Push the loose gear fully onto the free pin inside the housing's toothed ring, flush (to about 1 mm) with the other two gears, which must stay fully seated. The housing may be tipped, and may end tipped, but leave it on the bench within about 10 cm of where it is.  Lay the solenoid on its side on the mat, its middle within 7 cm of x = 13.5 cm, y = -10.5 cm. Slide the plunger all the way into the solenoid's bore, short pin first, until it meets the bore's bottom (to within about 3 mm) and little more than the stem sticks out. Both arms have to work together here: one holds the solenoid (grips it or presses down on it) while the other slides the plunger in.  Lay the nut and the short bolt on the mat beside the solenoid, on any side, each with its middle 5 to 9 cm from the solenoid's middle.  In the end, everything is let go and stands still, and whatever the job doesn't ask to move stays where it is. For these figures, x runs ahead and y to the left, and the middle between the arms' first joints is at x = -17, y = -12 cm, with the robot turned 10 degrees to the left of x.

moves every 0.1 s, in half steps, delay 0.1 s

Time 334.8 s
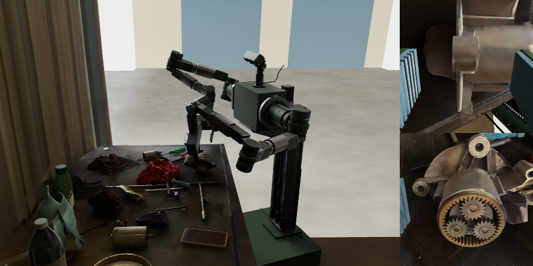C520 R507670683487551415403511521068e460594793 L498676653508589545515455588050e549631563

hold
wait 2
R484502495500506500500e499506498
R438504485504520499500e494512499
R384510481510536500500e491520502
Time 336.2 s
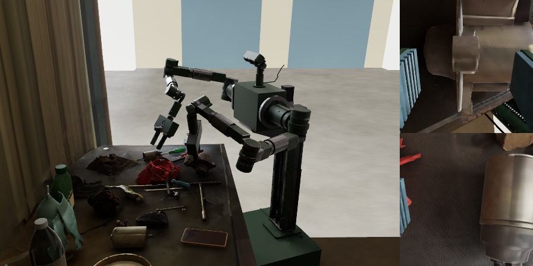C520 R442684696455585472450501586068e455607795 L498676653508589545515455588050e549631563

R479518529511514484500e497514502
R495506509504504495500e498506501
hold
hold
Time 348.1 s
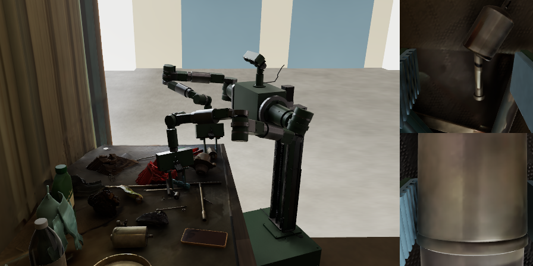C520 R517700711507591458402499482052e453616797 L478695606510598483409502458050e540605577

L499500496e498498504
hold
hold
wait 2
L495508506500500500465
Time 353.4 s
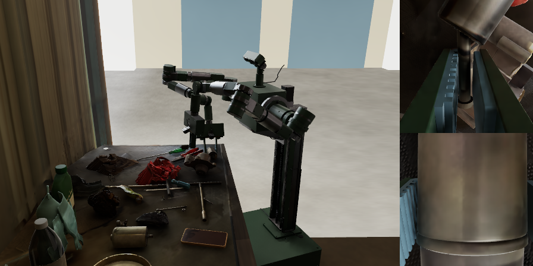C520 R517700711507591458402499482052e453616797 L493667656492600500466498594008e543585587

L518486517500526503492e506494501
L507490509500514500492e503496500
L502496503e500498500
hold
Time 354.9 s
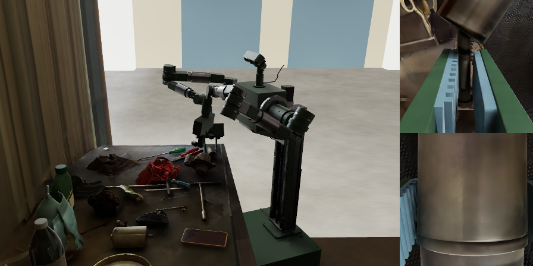C520 R517700711507591458402499482052e453616797 L503676677486599509548500588008e537589593

L532526551502550506492e479520516
L520514530502530503492e487512510
L509506511501510502492e495504504
hold
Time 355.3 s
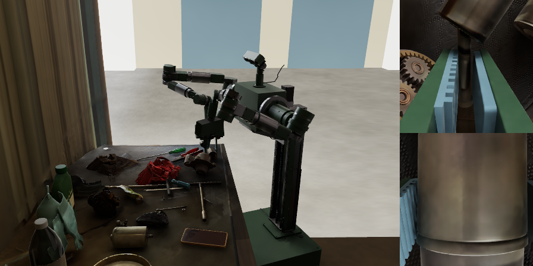C520 R517700711507591458402499482052e453616797 L510681686486598514573501568008e533593596

hold
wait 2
L508514497e494510499
L525550490497498500492e486534495
L549582488e476558496
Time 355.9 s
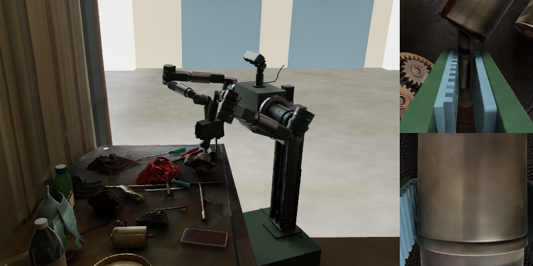C520 R517700711507591458402499482052e453616797 L510683686485598514573502568008e532595595

L567592491e475570494
L569578497502502499492e479566496
L552548502e488546497
L522518503e496518498
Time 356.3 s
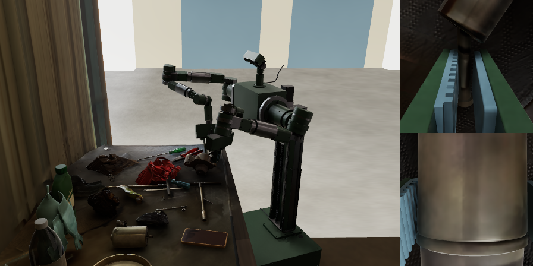C520 R517700711507591458402499482052e453616797 L524700684485598514573501568008e528607594

L504502502
hold
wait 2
L500502503
L499500506
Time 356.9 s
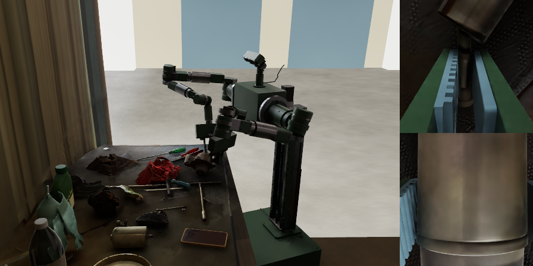C520 R517700711507591458402499482052e453616797 L526702685486598514574501567008e527609595

L498500507
L498500507
L499500506
L499500506
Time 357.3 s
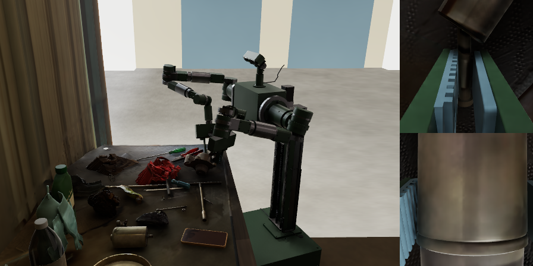C520 R517700711507591458402499482052e453616797 L525702686486598514574501567008e527609596

hold
L500500503e499510498
L499500506e499510498
L499500506
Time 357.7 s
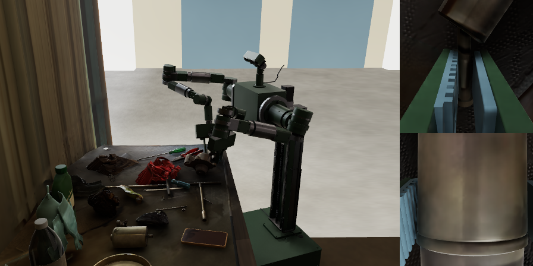C520 R517700711507591458402499482052e453616797 L525702687486598514574501567008e526610597

L499500506
L499500506
L499500506
L499500506
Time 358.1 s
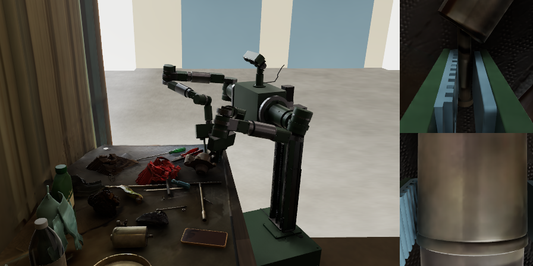C520 R517700711507591458402499482052e453616797 L525702688486598514574501567008e525610598

hold
hold
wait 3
L497498502
L496496505
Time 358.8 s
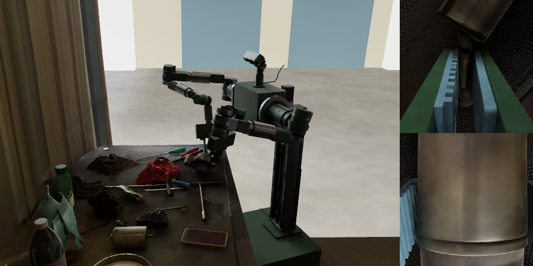C520 R517700711507591458402499482052e453616797 L525702689486598514574501567008e525610599

L498498504
L498500504
L499500506
L499500506
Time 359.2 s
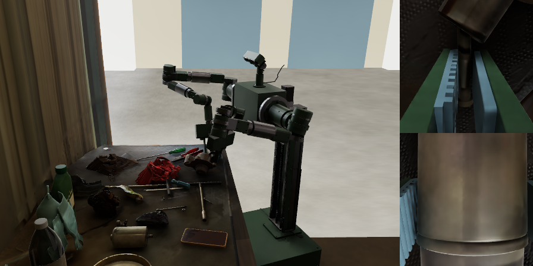C520 R517700711507591458402499482052e453616797 L524701690486598514574501568008e525610600

L500500503
L501500504
L499500506
L499500506
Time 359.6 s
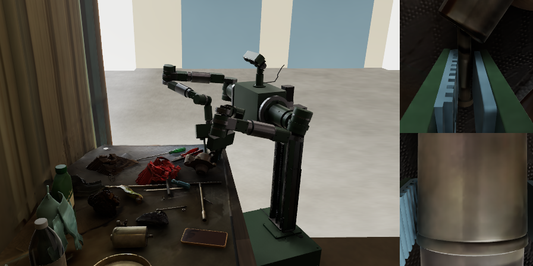C520 R517700711507591458402499482052e453616797 L524701691486598514574501567008e524610601

L499500506
L498500504
L498500504
L499500506
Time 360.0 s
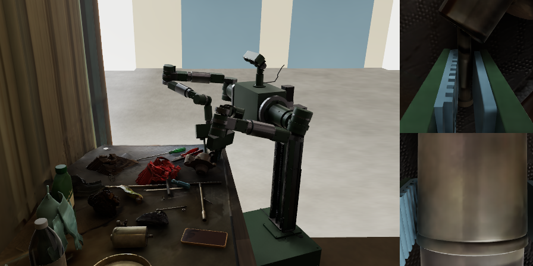C520 R517700711507591458402499482052e453616797 L524701692486598514574501567008e524610602

L499500506
hold
hold
hold
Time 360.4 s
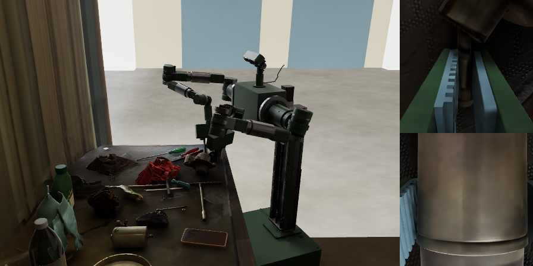C520 R517700711507591458402499482052e453616797 L524701693486598514574501567008e523610603

hold
L500500503
L498500507
L499500508
L501500507
L499500506
L499500506
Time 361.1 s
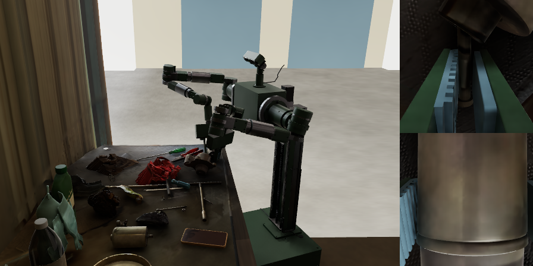C520 R517700711507591458402499482052e453616797 L523701695486598514574501567008e523610604

L499500506
L499500506
L499500506
hold
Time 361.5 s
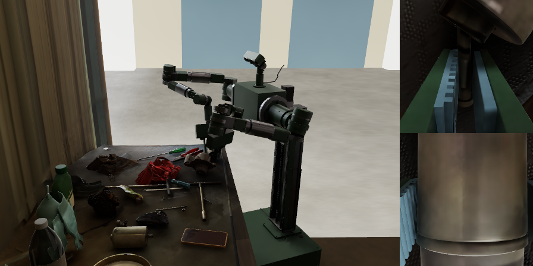C520 R517700711507591458402499482052e453616797 L523701696486598514574501567008e522610605

L498500504
L499500506
L499500506
L499500506
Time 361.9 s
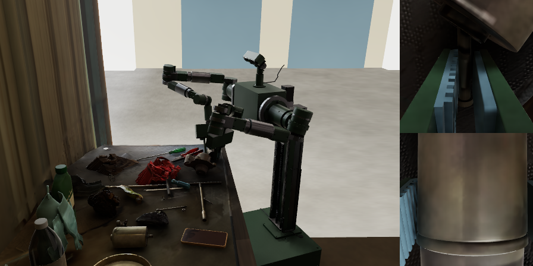C520 R517700711507591458402499482052e453616797 L523701697486598514574501567008e522610606

L499500506
hold
hold
hold
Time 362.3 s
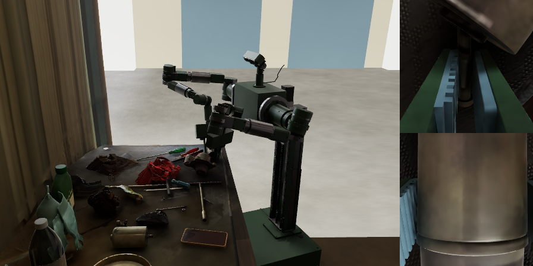C520 R517700711507591458402499482052e453616797 L523702697486598514573501568008e522610607

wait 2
L500500500503500500514
L500500497503500500505
L502498496
L503494498
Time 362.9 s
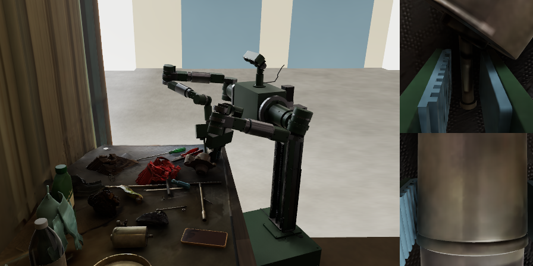C520 R517700711507591458402499482052e453616797 L523701697485598514573501568015e522610607

R500502500500500500514 L503484498
R500502500500500500514 L503476498
R501500502500500500507 L500484497
R501498502 L500488490
